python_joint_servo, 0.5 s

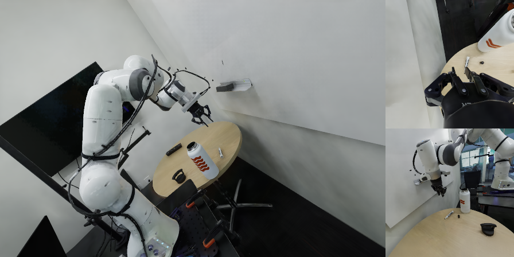R joints 12 43 41 -95 -48 112 -7, 496 406 219, 13 -31 -94, -97 16 -18, 36. Camera 251 -608 654, 13 92 -36, 78 -32 -54
arm.servo_j([0.215, 0.757, 0.709, -1.655, -0.840, 1.949, -0.129])
arm.gripper.move(0.036)

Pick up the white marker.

arm.servo_j([0.347, 0.996, 0.639, -1.421, -0.799, 1.840, -0.081])
arm.gripper.move(0.037)
